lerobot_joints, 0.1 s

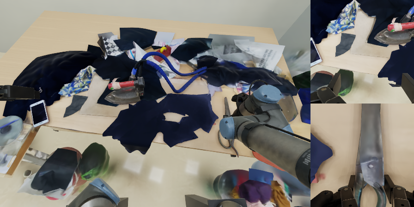R joints -87 -100 -133 -38 90 10, 414 -414 17, -1 0 -100, -13 -99 0, 43. L joints -45 -54 -111 -85 69 41, 378 363 418, 47 -3 -88, -1 -100 3, 87. Camera 153 -4 760, 48 -1 -88, -3 -100 -1
{"right_j1.pos": -87.0, "right_j2.pos": -99.8, "right_j3.pos": -132.7, "right_j4.pos": -38.0, "right_j5.pos": 90.3, "right_j6.pos": 10.2, "right_grip.pos": 49, "left_j1.pos": -45.1, "left_j2.pos": -54.5, "left_j3.pos": -110.8, "left_j4.pos": -85.0, "left_j5.pos": 69.4, "left_j6.pos": 40.8, "left_grip.pos": 100}

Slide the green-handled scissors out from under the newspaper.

{"right_j1.pos": -87.0, "right_j2.pos": -99.8, "right_j3.pos": -132.7, "right_j4.pos": -38.0, "right_j5.pos": 90.3, "right_j6.pos": 10.2, "right_grip.pos": 10, "left_j1.pos": -45.1, "left_j2.pos": -54.5, "left_j3.pos": -110.8, "left_j4.pos": -85.0, "left_j5.pos": 69.4, "left_j6.pos": 40.8, "left_grip.pos": 100}
